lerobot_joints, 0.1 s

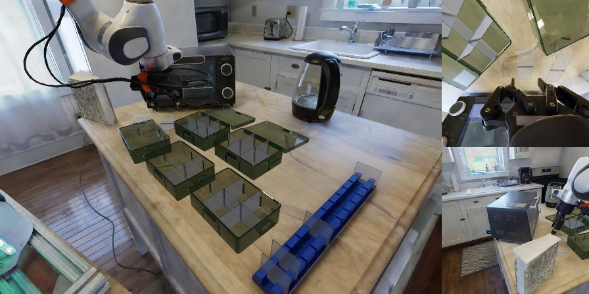R joints -30 16 29 -137 7 164 -41, 562 17 59, 24 16 -96, -54 84 1, 66. Camera 9 -560 384, 71 45 -54, 52 -85 -4
{"j1.pos": -29.7, "j2.pos": 16.4, "j3.pos": 29.0, "j4.pos": -137.0, "j5.pos": 7.2, "j6.pos": 164.4, "j7.pos": -40.9, "grip.pos": 75}

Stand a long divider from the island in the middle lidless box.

{"j1.pos": -28.3, "j2.pos": 17.0, "j3.pos": 28.2, "j4.pos": -136.3, "j5.pos": 6.9, "j6.pos": 164.5, "j7.pos": -42.2, "grip.pos": 75}
